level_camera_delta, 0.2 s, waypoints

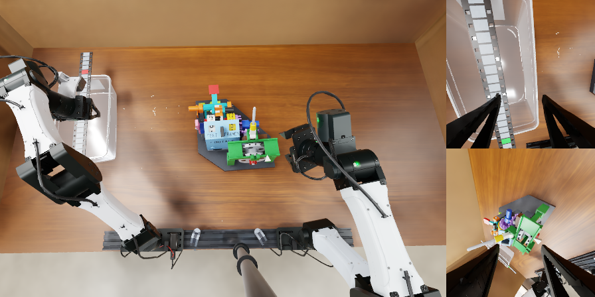R 173 667 224, -37 82 43, 27 54 -80, 65. L -438 734 351, 13 97 21, 99 -13 -2, 66. Camera 894, -1 95 30, 100 1 0

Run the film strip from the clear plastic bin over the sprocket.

R502481503496511501501 L471502504493492509501
